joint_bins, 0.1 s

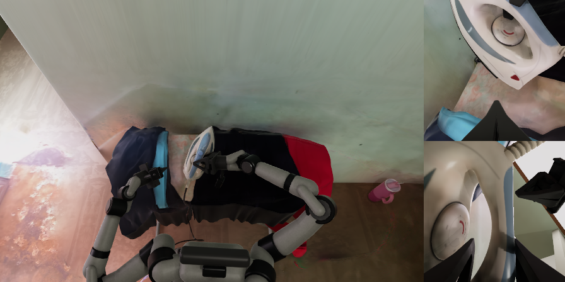R joints 44 147 84 -124 -25 -16 18, 394 79 181, 15 92 -35, -73 34 59, 37. L joints 48 64 84 -148 56 16 -53, 368 216 156, 62 -68 -38, -76 -42 -49, 0. Camera -91 22 1146, 52 0 -85, 5 -100 3

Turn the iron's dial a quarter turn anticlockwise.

133 126 129 131 138 122 125 0 128 128 128 128 128 128 128 0
